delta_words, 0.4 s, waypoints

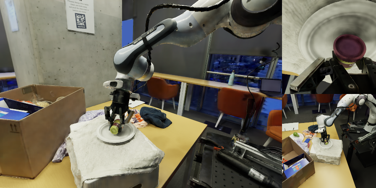R -98 333 534, -13 89 -43, 95 0 -30, 40. Camera 516, 1 30 95, 100 -4 0

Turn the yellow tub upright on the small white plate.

R up 20 away 1 tipaway 15 tipright 5 close 40
